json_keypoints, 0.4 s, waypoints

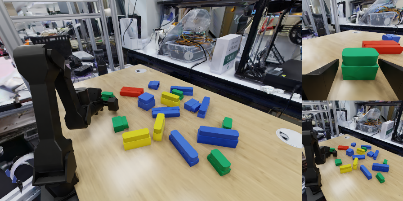R 246 335 34, 73 66 -18, 67 -74 0, 79. Camera 110 -314 414, 44 71 -55, 84 -55 -4
{"arm": {"points": [158.4, 255.8, 55.3, 212.2, 372.0, 34.0, 279.2, 298.6, 34.1]}}

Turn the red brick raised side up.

{"arm": {"points": [168.2, 257.0, 107.2, 223.6, 369.9, 77.7, 287.3, 298.4, 78.9]}}
